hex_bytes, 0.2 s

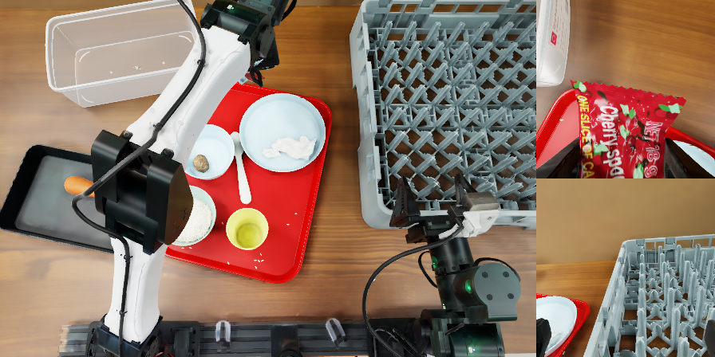R 263 595 186, -10 5 99, 99 11 9, 95. L -46 629 449, -12 87 48, 97 1 23, 46. Camera 789, 0 95 31, 100 0 0

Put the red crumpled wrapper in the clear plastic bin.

8008008008008008000008BE74E7E28258157E38D0
